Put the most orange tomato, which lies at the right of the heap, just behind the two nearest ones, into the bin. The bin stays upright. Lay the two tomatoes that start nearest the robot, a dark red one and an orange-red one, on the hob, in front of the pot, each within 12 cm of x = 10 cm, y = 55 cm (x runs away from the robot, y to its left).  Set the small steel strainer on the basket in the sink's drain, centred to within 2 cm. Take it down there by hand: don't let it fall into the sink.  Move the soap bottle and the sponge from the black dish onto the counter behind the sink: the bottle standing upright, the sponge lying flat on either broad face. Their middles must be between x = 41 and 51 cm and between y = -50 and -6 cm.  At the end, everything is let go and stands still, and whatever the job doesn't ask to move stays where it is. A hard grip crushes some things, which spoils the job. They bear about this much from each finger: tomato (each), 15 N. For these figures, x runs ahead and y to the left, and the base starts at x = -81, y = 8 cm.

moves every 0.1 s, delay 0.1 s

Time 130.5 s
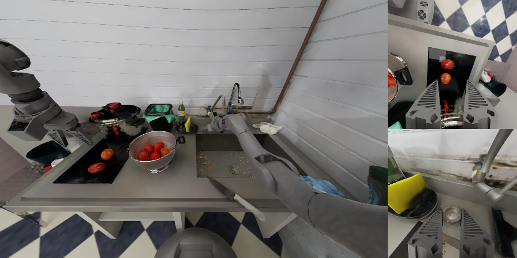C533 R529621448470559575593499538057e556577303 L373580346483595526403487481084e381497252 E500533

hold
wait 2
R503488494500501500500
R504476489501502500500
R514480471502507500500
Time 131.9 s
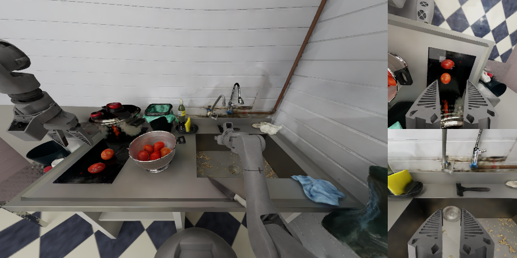C533 R555619409504556583600498497057e544599267 L373580346483595526403487481084e381497252 E500533

R547526464499518501500
R546531465498517501500
R543536466496516502500
R534546472493512503500e499502488
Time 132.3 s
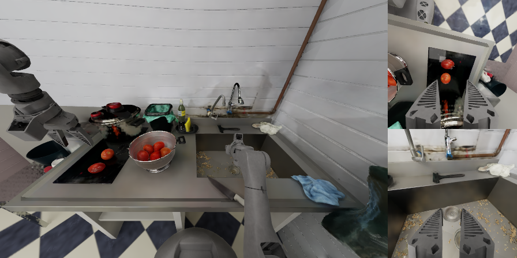C533 R574631395523559578596498473057e537600255 L373580346483595526403487481084e381497252 E500533

R525554477491508504500e508504497
R518558484489504504500
R512557489488502504500
R503545497489500505500
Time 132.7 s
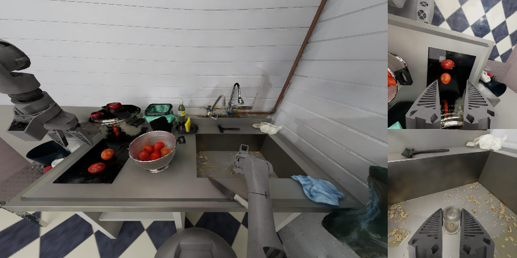C533 R584653386528570566593498463057e538601255 L373580346483595526403487481084e381497252 E500533

R498534501491500505500
R497523504495500503500
R497517504e511503503
R498514504e513506497
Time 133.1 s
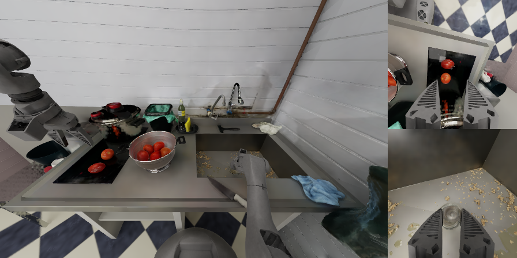C533 R584667385524579557593499463057e540600261 L373580346483595526403487481084e381497252 E500533

R503515501
R500510499500500500518
R498504500500499500518
R497500501501499501512
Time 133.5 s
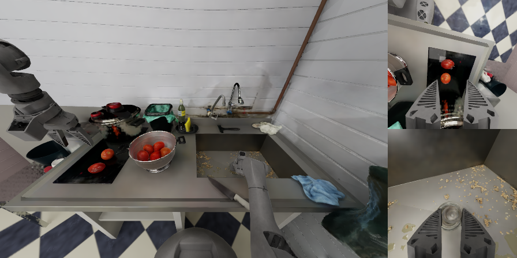C533 R585671385525579557593498463067e543601261 L373580346483595526403487481084e381497252 E500533

R497500501
R497499501
R498499502
hold
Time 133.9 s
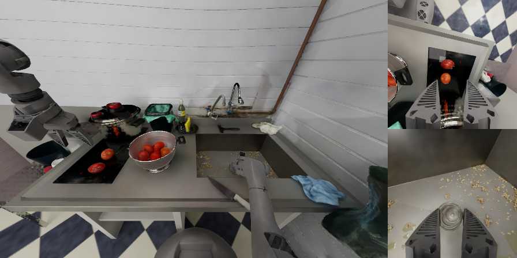C533 R585672385524578557593499464073e544601260 L373580346483595526403487481084e381497252 E500533

hold
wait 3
R498486497
R497473494
R495460495506497498500
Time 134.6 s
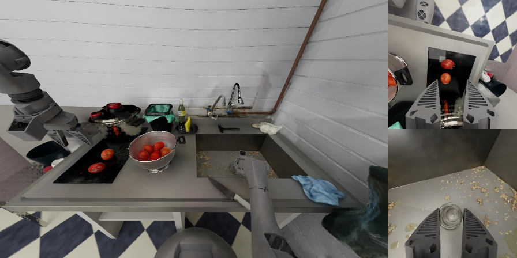C533 R584668385524578558593499463073e544602259 L373580346483595526403487481084e381497252 E500533

R494453497511493496500
R493449496513491495500
R492444497513490496500e529511466
R486443500511488497512e531509479
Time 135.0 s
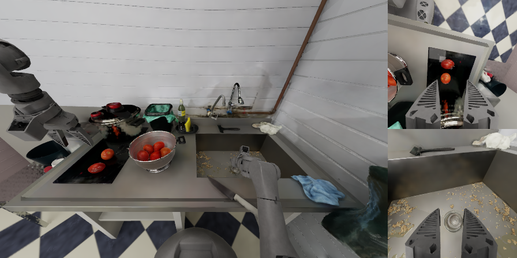C533 R580648385520567571596500473073e547604250 L373580346483595526403487481084e381497252 E500533

R486444503510488496512
R478445505509486498507
R476446505508486499500
R475447509508487499500
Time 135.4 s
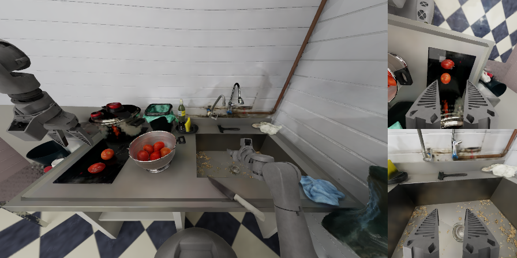C533 R571625386507556583600500492083e557607245 L373580346483595526403487481084e381497252 E500533

R471446513509487499500
R465452516508487499500
R459458518507487499500
R452466520507487500500e516496524
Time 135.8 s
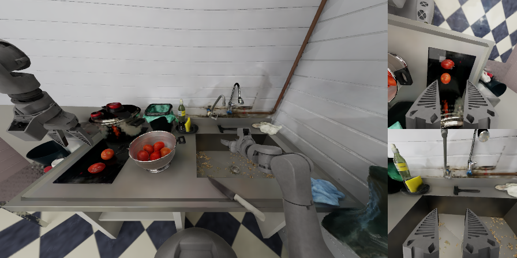C533 R557606391491546588599500511083e564606251 L373580346483595526403487481084e381497252 E500533

R450473522506488501500e514495524
R452479525505490500500
R450481527505491500500
R449483527505490501500
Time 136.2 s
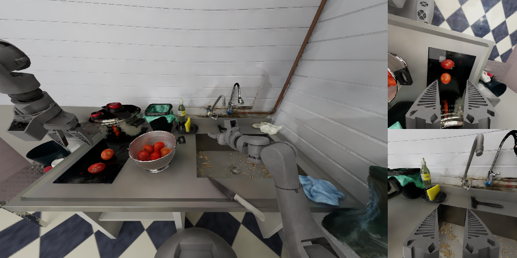C533 R535597399475540588596499528083e568604260 L373580346483595526403487481084e381497252 E500533

R450483527505491501500
R452483528505491501500
R450482528504491501500e500487532
R453484534504492500500e497484536
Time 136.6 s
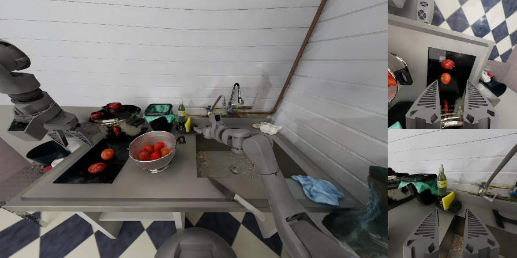C533 R512592408460534585591500542083e567601271 L373580346483595526403487481084e381497252 E500533

R455484538504493500500
R461487546503496500500
R465488552
R481489534
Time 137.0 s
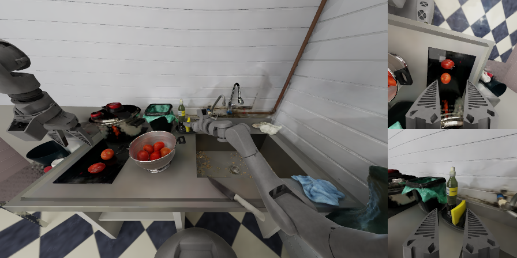C533 R494590423453532582587499550083e563595283 L373580346483595526403487481084e381497252 E500533

R494489513
R501496503
R501498502
R501498502
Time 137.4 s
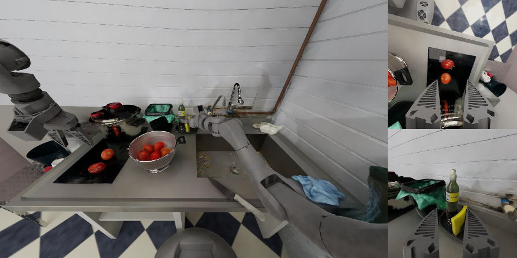C533 R491588429453531582587499550083e560591289 L373580346483595526403487481084e381497252 E500533

R501498502
hold
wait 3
R492500513
R485500526
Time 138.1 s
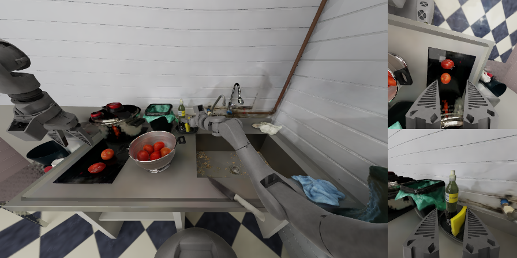C533 R491588430453531583587498550084e559590290 L373580346483595526403487481084e381497252 E500533

R480497532
R479495534
R481495530
R484495525
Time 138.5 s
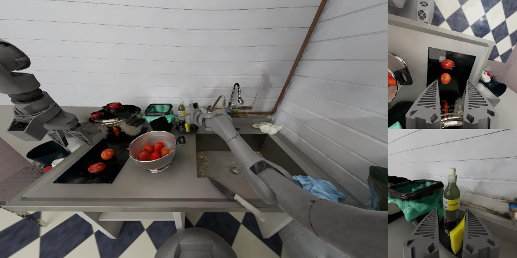C533 R484589443453532583587498550084e553583297 L373580346483595526403487481084e381497252 E500533

R486496521
R487496520
R492496512501499501470
R496497504501500501470
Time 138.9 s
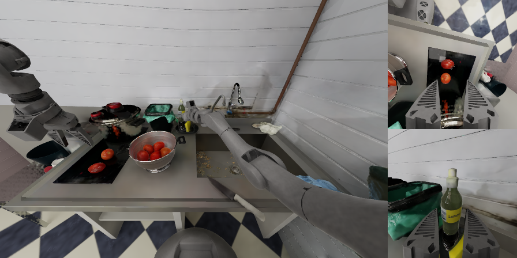C533 R479588451453531583587498550076e548575303 L373580346483595526403487481084e381497252 E500533

R500500500500500500486
R500501500500500500494
R500501500500500500494
R500501500500500500494
R500486499500500500504
R500471499
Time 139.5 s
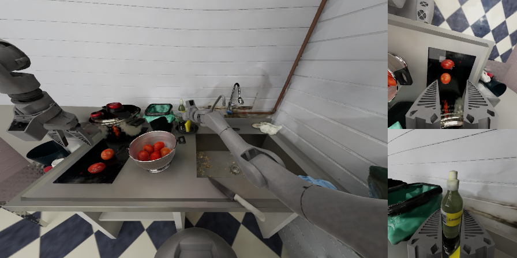C533 R478587451453531583587498550060e547574303 L373580346483595526403487481084e381497252 E500533

R501449501
R500436502
R504432496501501501500
R509433490
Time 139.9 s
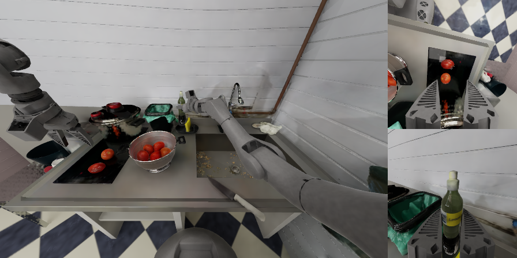C533 R479570451453531583587498550060e547569307 L373580346483595526403487481084e381497252 E500533

R524460473501504501500
R538484459501507501500
R545507451499508500500
R545510451499508500500
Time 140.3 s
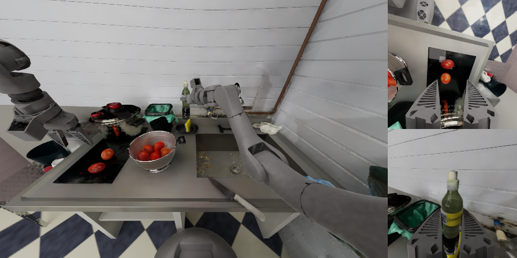C533 R491555439460530587590497543060e549573305 L373580346483595526403487481084e381497252 E500533

R545509451499508501500
R544508451499508501500
R546509454499508501500
R558509460500509499500
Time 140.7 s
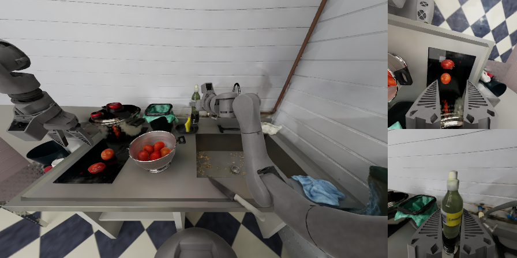C533 R507557420469530590594499533060e553585295 L373580346483595526403487481084e381497252 E500533

R566511468500510498500e541519481
R565513474500510499500
R566514482500510500500
R563517486499509500500e537513476
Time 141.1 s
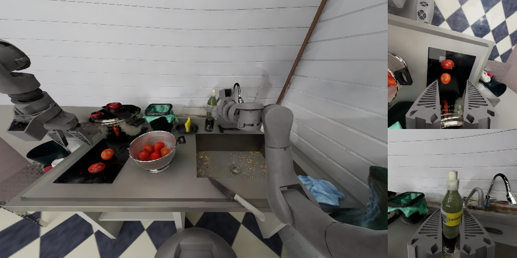C533 R532560408482530594598498520060e567592287 L373580346483595526403487481084e381497252 E500533

R563518492499508499500e545509475
R567517497500509499500
R566517497500509499500
R566518497500509500500
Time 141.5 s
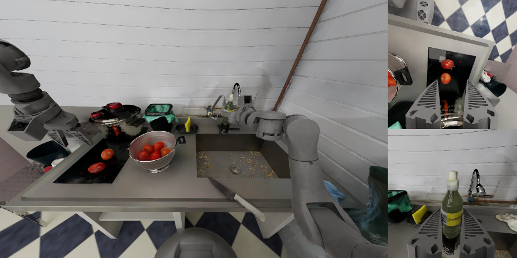C533 R558566405493530595600498508060e582595277 L373580346483595526403487481084e381497252 E500533

R565517498500508500500e540499468
R565518497499508499500e539496469
R566519499499509499500
R565519501499509500500
